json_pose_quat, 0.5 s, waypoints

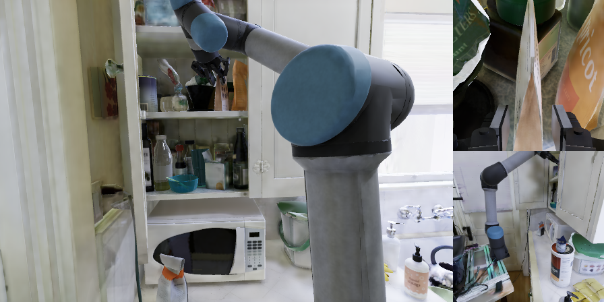R 587 6 765, 53 -63 -57, -76 -65 0, 30. Camera -148 424 609, 85 -52 -11, -53 -85 -1
{"arm": {"position": [0.587, 0.006, 0.765], "rotation": [0.195, 0.805, -0.373, 0.419], "gripper": 0.030}}

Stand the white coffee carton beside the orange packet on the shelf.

{"arm": {"position": [0.524, 0.056, 0.767], "rotation": [0.197, 0.804, -0.372, 0.419], "gripper": 0.060}}
